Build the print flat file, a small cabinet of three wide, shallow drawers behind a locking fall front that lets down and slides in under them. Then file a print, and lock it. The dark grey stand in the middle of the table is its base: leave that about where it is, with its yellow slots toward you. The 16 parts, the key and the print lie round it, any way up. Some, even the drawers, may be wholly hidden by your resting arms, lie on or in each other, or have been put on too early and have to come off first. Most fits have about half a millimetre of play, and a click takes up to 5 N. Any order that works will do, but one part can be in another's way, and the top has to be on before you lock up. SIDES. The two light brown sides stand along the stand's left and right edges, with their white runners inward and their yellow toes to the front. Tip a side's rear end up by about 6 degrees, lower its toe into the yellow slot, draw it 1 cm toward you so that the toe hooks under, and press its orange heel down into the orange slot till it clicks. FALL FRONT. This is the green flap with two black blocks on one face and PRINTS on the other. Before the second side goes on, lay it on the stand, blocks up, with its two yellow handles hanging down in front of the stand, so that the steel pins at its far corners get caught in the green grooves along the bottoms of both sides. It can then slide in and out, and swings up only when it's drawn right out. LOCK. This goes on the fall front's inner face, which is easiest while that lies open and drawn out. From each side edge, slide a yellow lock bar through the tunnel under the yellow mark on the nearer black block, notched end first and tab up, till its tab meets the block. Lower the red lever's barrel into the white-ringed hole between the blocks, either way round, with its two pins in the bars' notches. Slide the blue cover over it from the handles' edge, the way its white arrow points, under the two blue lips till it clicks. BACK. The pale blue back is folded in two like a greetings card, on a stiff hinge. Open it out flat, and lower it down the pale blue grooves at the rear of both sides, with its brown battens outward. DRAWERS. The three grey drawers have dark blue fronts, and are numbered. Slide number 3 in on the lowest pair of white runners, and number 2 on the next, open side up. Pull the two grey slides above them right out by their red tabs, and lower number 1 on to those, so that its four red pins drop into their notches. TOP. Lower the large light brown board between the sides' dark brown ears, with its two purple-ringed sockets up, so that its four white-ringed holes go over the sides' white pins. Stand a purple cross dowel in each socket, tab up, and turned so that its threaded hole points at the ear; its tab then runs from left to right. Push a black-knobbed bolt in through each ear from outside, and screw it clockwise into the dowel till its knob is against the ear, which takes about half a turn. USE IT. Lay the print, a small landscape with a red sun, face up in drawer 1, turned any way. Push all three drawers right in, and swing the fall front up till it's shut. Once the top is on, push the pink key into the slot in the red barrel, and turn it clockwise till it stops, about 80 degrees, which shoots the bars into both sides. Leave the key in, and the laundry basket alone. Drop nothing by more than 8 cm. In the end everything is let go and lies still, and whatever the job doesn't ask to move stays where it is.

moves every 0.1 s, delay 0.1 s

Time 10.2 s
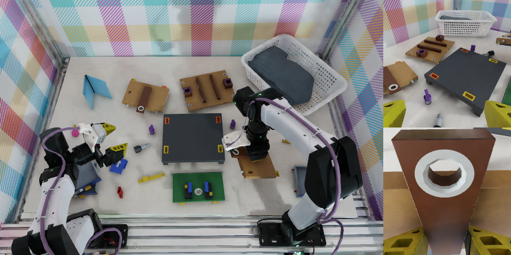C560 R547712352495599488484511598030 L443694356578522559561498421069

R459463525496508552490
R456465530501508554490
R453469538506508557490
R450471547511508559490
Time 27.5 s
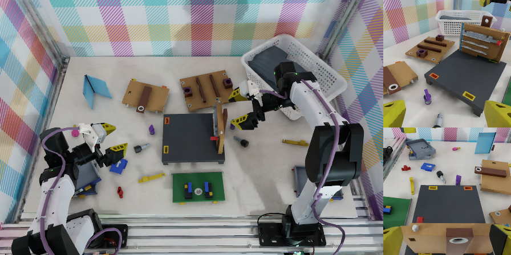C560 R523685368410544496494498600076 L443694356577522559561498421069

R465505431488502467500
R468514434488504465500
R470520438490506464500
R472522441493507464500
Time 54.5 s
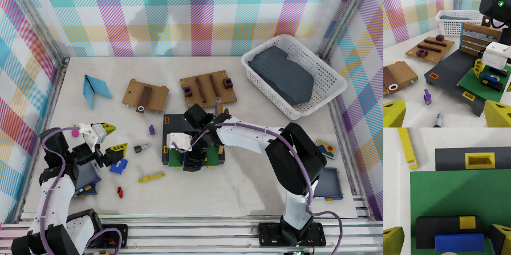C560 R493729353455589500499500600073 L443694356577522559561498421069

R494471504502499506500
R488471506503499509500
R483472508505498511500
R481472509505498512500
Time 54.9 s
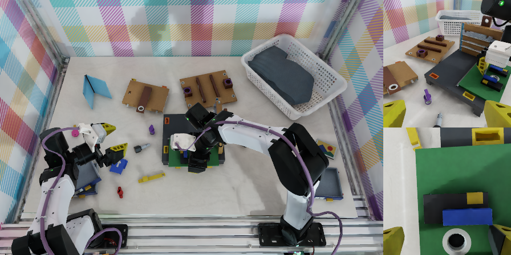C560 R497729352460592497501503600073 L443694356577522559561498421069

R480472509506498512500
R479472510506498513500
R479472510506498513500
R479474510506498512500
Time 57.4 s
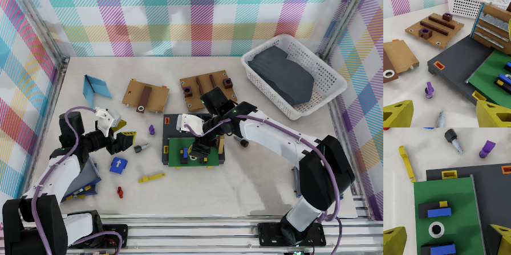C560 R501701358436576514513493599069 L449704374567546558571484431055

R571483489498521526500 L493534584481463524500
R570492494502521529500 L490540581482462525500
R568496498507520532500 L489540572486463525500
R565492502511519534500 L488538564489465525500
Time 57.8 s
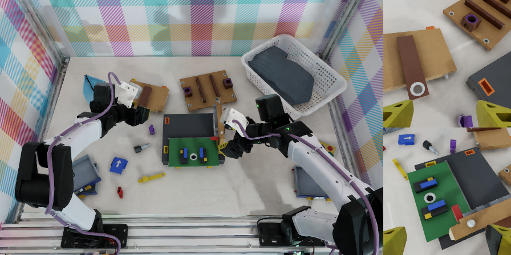C560 R528699356427559534542500591069 L453715400537569562589492456055

R558490502515514530500 L486529548494471521500
R552488501517510526500 L485522538497476518500
R537487498517504519500 L484514520498482513500
R527489496515501514500 L487508511499488509500
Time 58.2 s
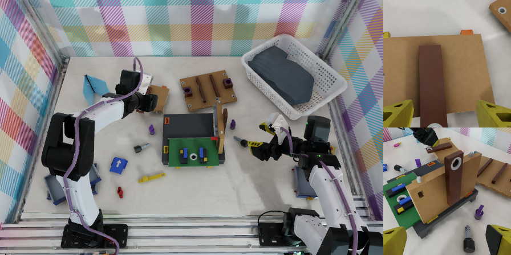C560 R550698359426533558563502578069 L453722414512576564597506475055

R510491493511497509500 L490505504499492506500
R500494493507496506500 L493503503499495505500
R495498493504496503500 L496503503500496504500
R496501494502497502500 L497503503500496503500
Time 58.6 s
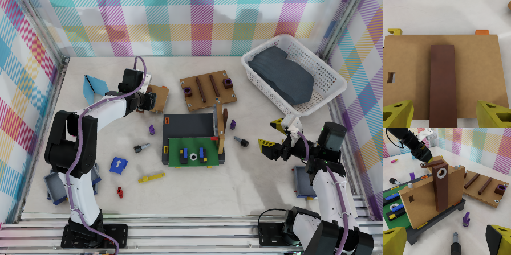C560 R553695359424523560562498579069 L451722414506577564597509480055

R497504494 L498504502500497502500
R497505494 L499503502
R498505495 L499501501
R499502497
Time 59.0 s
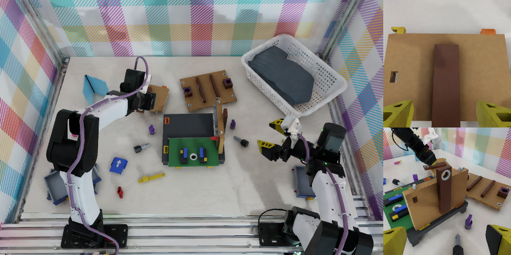C560 R552695358422522559560498580069 L450724414503577564598511482055

hold
hold
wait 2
L502505506
L503509511
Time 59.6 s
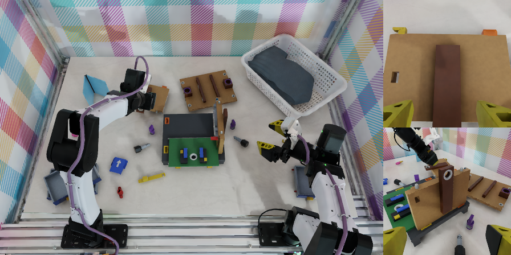C560 R552695358422521559560498580069 L450724415503577564598511482055

L503513513
L503512512
L502508511
L502504512503501499500
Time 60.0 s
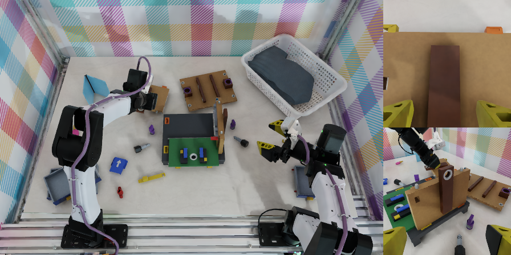C560 R552695358422521559560498580069 L451729417502579562598511482055

L501502512504501499500
L501503513504501499500
L501502514504501499500
L501500514504501499500
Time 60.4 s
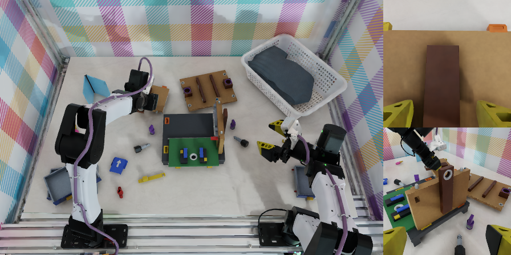C560 R552695358422521559560498580069 L451731418502579561598511482055

L501498512504501499500
L500498509504501499500
L500498508504501499500
L500498507504501499500
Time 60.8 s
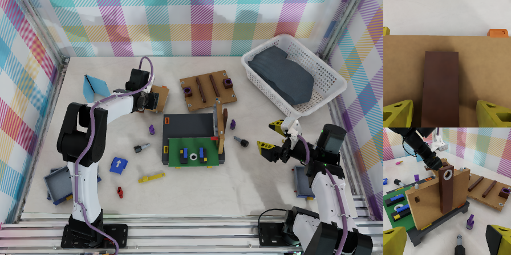C560 R552695358422521559560498580069 L452731420502579562598511482055

L500498507504501499500
L499499507503501499500
L500499505
L501500502
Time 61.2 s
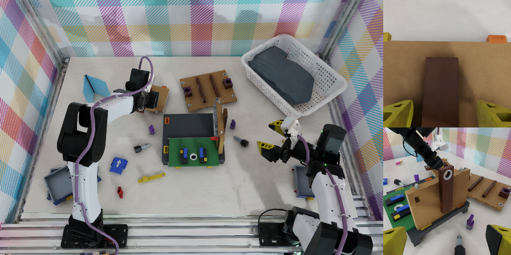C560 R552695358422521559560498580069 L452731421503577563598511482055

hold
hold
hold
hold
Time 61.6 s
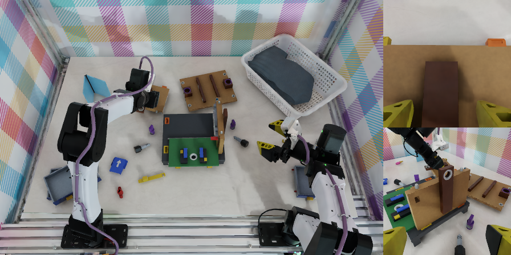C560 R552695358422521559560498580069 L452730421503576564598512482055

hold
hold
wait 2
L499501499
L499501499500500500460
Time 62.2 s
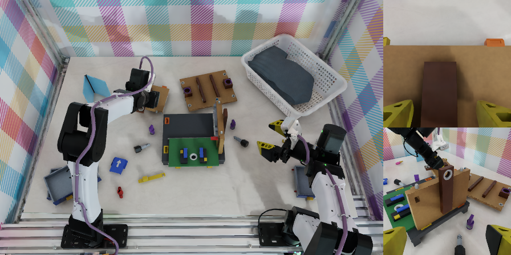C560 R552695358422521559560498580069 L452730421504577564598511481055

L499501499500500500460
L499501499500500500464
L500502498500500500471
L500502498500499500471
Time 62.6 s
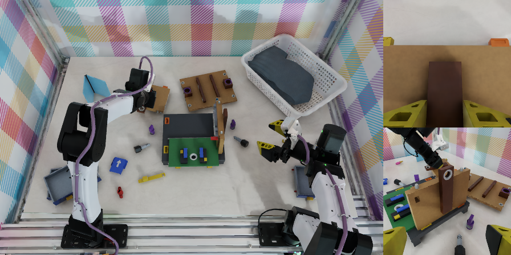C560 R552695358422521559560498580069 L452730422504576564597512481030

L500501498499499500471
L500502498
L500501498
L500501498
L500501498
L500501498
L500502498
L500501498
L500501498
L500501499
L499501499
L499501499
L500501499
L500501499
L499492498
L498483498
L500471495498498496490
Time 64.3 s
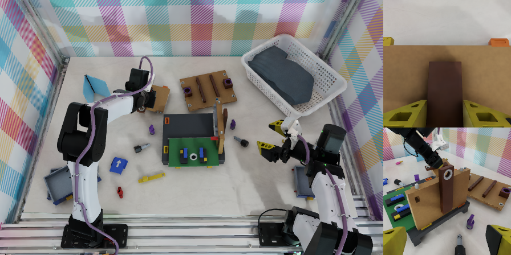C560 R552695358422521559560499580069 L452730421503577564598511481030

L502458492497496492490
L507444483494491481490
L513431479493485470490
L517418478492480463490
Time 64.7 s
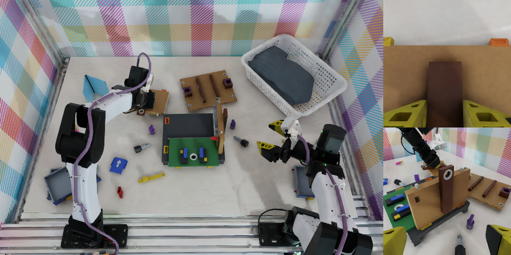C560 R552695358422521559560499580069 L452728414506585553600499491030

L521410477491478459490
L524411474488477458490
L523417472486475458490
L521429470482474460490
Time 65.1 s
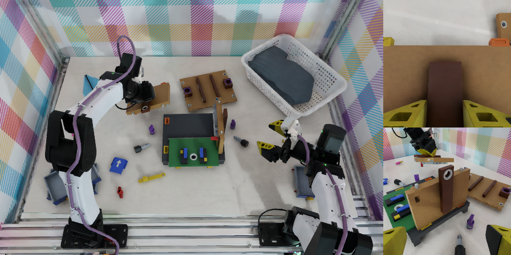C560 R552695358422521559560499580069 L456711407524588542591465521030

L520439468480473461490
L521448468478473463490
L521454468477474463490
L522458469477474464490
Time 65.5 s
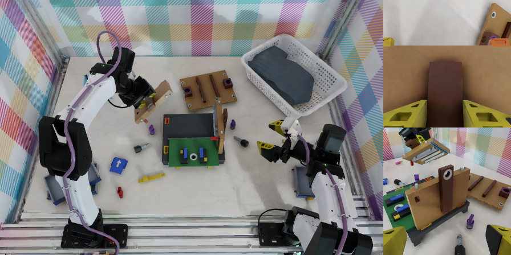C560 R552695358422521559560499580069 L460706396540588526565453559030

L522462470477474464490
L522470468475474466490
L522477466472475466490
L522480470472477468490
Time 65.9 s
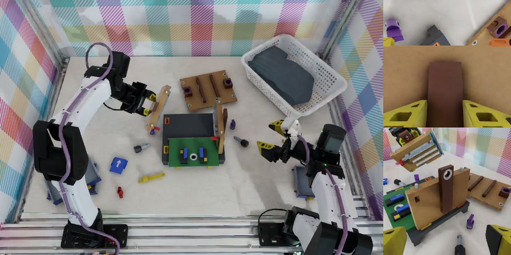C560 R552695358422521559560499580069 L464705385557581514530463588030

L522479473473478470490
L521477482480482473490
L519476488487486476490
L515479496496492481490
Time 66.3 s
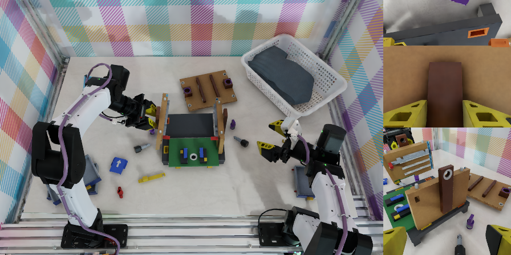C560 R552695358422521559560499580069 L468709375568573503503494600030

L512483502503496485490
L510479506508499487490
L509476507510501489490
L508472508511502490490
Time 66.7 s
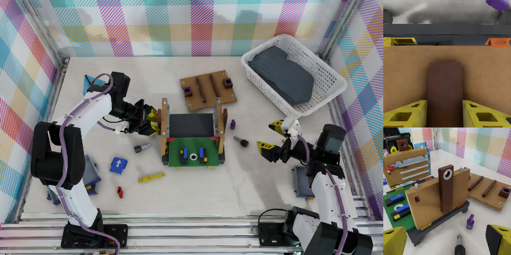C560 R552695358422521559560499580069 L469712374571570503496500600030

L507471507511503490490
L507472506511503490490
L507472505511503491490
L507474504510503492490
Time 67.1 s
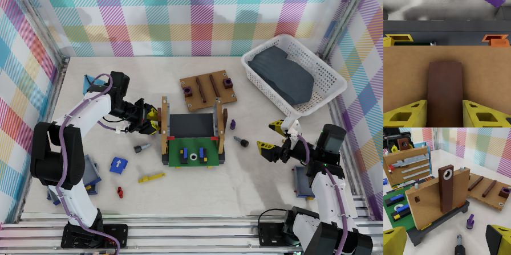C560 R552695358422521559560499580069 L470710375573568505495497600030

L506481502507503494490
L504491501504503496490
L502498501501502498490
hold
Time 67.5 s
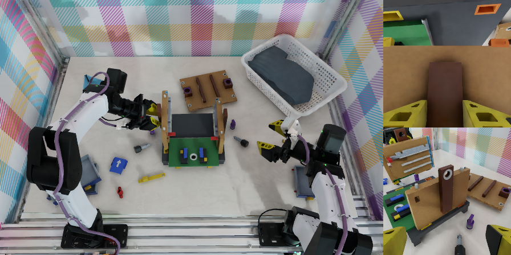C560 R552695358422521559560499580069 L471705376577563507497492600030

L499502501
L499502501
L500502501
L500502501
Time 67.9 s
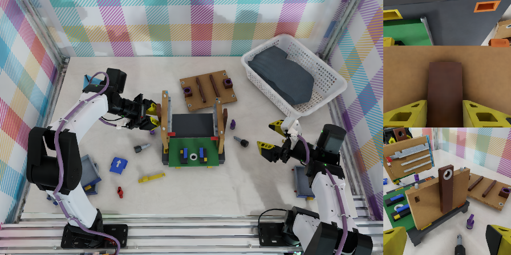C560 R552695358422521559560499580069 L471705376577563507498491600030

L500502501
L500502501
L500502501
L500502501
L499507502
L499511503500499501490
L499514503
L499513503
L498517501
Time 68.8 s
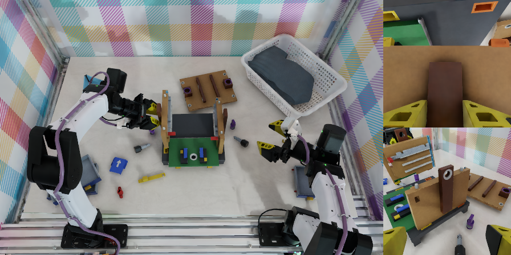C560 R552695358422521559560499580069 L471705377578563508498489599030

L498520499
L497522497
L497522497
L497518498
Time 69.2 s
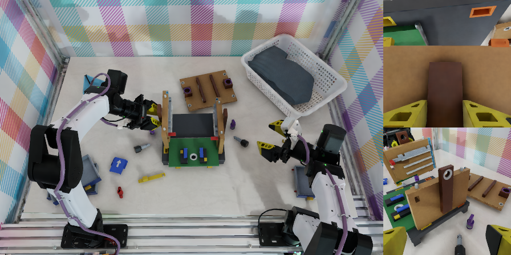C560 R552695358422521559560499580069 L471708377577563508498490599030

L498515498
L498513498
L498513497
L498513497
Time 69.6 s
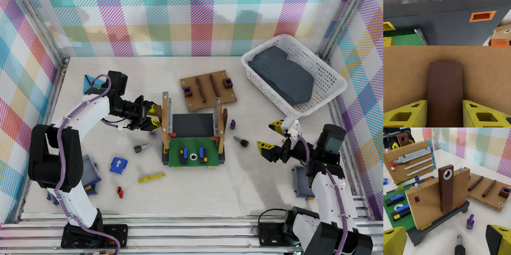C560 R552695358422521559560499580069 L471708377578563509498489599030

L498512497
L498510497
L498507499
L498504500
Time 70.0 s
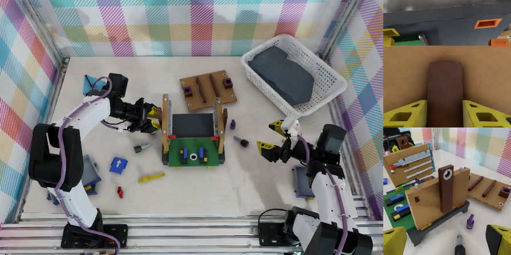C560 R552695358422521559560499580069 L471711376577563508498491600030

L499502501
hold
hold
hold
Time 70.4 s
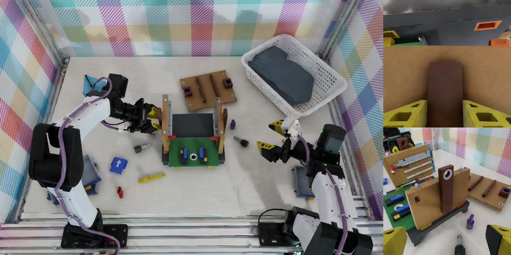C560 R552695358422521559560499580069 L471711376577563508498490599030

hold
hold
hold
hold
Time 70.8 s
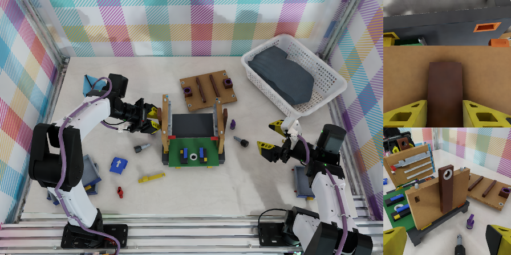C560 R552695358422521559560499580069 L471712376577564508497490599030

hold
L500502499
L499504499
L499506499
L500506500
L499505501
L498504501
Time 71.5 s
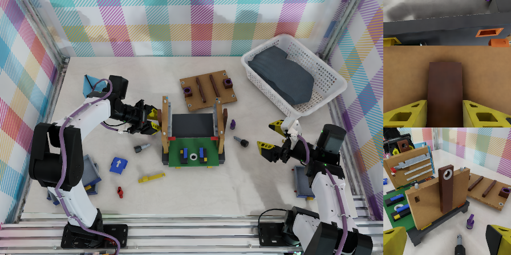C560 R552695358422521559560499580069 L471714376577564508497491600030

L500502500
L503501499
L502502500
L500502500
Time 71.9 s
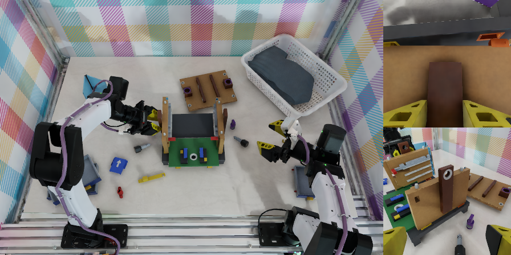C560 R552695358422521559560499580069 L471715376577564508497491600030

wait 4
L501501497499501499490
L501501494498501499490
L501501494
L501502491496501499490
L501502488495501499490
L502502488495501499490
L501502488495501499490
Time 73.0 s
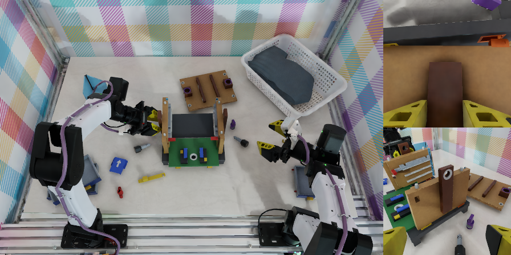C560 R552695358422521559560499580069 L471715376577563508497492600030

L501502488496501499490
L501502488496501499490
L502502488496501500490
L501502489496501500490
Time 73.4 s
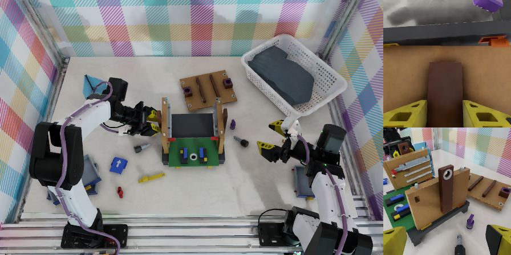C560 R552695358422521559560499580069 L470715376578563508496492600030

L501502490496501501490
L501501491497501501490
L501501491497501501490
L501501491497501501490
L501501493497501501490
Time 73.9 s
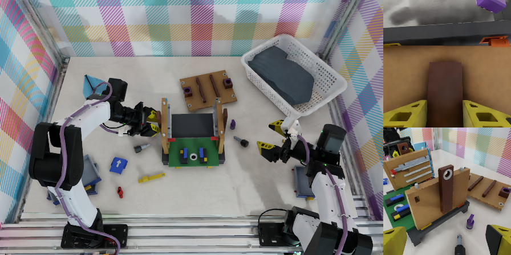C560 R552695358422521559560499580069 L470715375578562508496493600030

L501501494
L501501494
L501501494
L500501497
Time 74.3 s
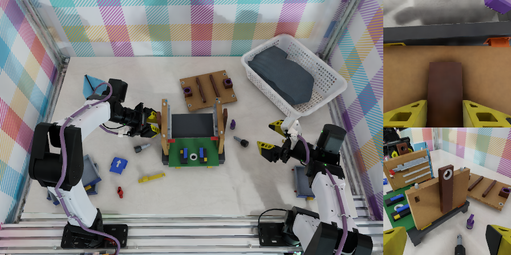C560 R552695358422521559560499580069 L470715374578562507496494600030

L500501497
L500501497
L500501497
L500501497
L500501497
L500501498
L500501498
L500501498
L500501498
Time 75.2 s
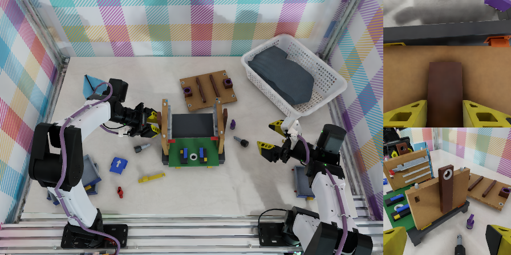C560 R552695358422521559560499580069 L470715374577563507497493600030

L499501498
L499501498
L498504498496500500490
L497507499494499501490
L496510499491499502490
L495513499489498502490
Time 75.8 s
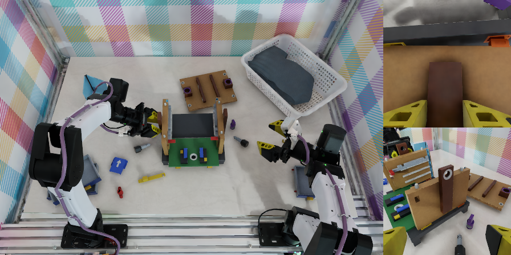C560 R552695358422521559560499580069 L471715374577564506498494600030

L495513499490498502490
L494515498490498502490
L493517498488497503490
L493517497489497503490
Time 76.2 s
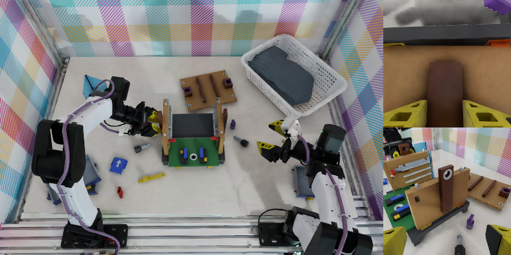C560 R552695358422521559560499580069 L471716375576565503498498600030

L492516497490497503490
L492516496491498502490
L492516496491498502490
L492516496491497502490
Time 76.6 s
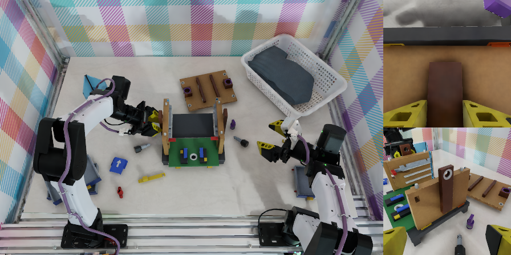C560 R552695358422521559560499580069 L471716375576565502498500600030

L492515496492497502490
L493515495493498502490
L493514495493498503490
L494514495494498504490
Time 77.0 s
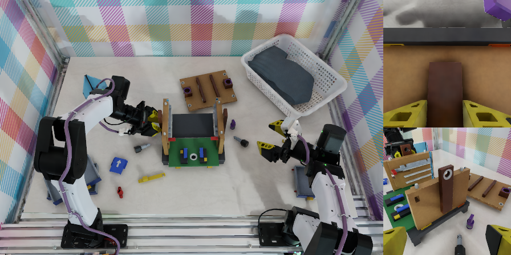C560 R552695358422521559560499580069 L471716375577564501497501600030

L494514495494498504490
L493514495494498503490
L494514495494498503490
L494514495494498504490
L494514495494498504490
L494514495494498504490
L494513495494498503490
L494513495494498503490
L495513494494498503490
L495513494494498504490
L495513494494498504490
L495513495494498504490
L495513495494498504490
L495513495494498504490
L495513495494498504490
L497507498497499502490
L499502500500500501490
hold
L499502500
L499502500
L499502500
L499502500499500501524
L499502500499500501524
L499501501500500501521
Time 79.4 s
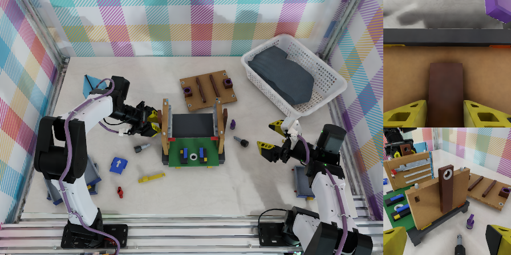C560 R552695358422521559560499580069 L469719373575566497497508600052

L503491511508500497500
L504488512509500497500
L504489511508500497500
L504489511508500497500
L497483511508500497500
L490477511508500497500
L486474510508500497500
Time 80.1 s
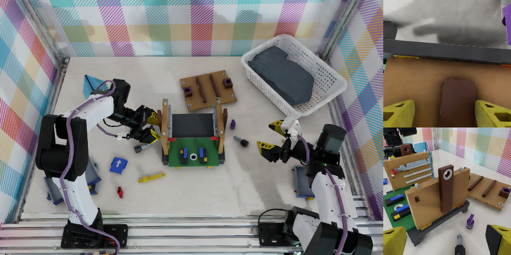C560 R552695358422521559560499580069 L469720373575566496497509600053

L484470509508501497500
L489471510508501497500
L495473511509502496500
L500476510509502496500
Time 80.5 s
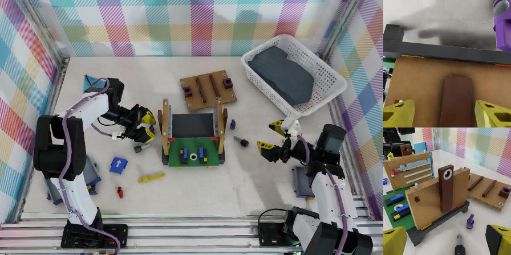C560 R552695358422521559560499580069 L465718372574567496497510599053

L500478510509501496500
L500478512510501496500
L501478513510501496500
L501480512509500496500
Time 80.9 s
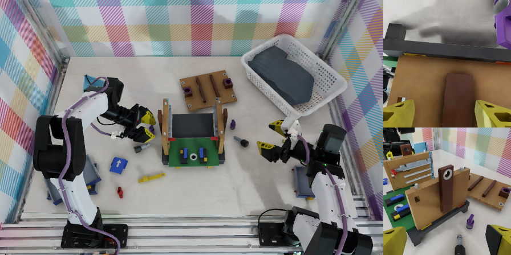C560 R552695358422521559560499580069 L465716373575566497498508600053

L501486508506500497500
L501494504503500498500
L501499503
L501500503
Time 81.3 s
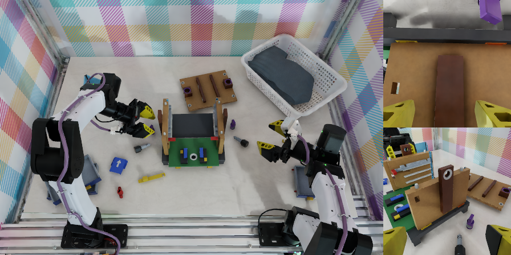C560 R552695358422521559560499580069 L465712374576565499498503600053

L500501503
L500501503
L500501502
L500501502
L500501502
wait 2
L500483502501500500538
L501464503502500500538
